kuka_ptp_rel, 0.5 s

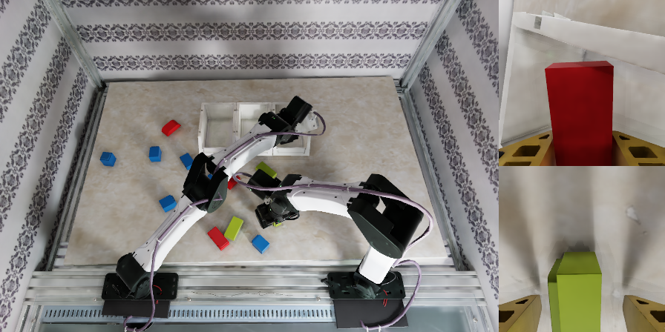R joints 51 99 54 -36 5 27, 202 -67 15, 16 6 -99, 42 -91 1, 53. L joints -42 159 150 -42 -20 41, 509 -119 62, 67 -16 -73, -74 -26 -62, 31. Camera -163 -1 960, 49 1 -87, 0 -100 -1

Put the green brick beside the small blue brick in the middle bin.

R: PTP_REL {A1 0.19, A2 -0.81, A3 -0.11, A4 0.02, A5 0.20, A6 0.09}
R: GRIP(13.9)
L: PTP_REL {A1 0.00, A2 -4.13, A3 -0.59, A4 0.45, A5 0.18, A6 0.37}
L: GRIP(46.6)
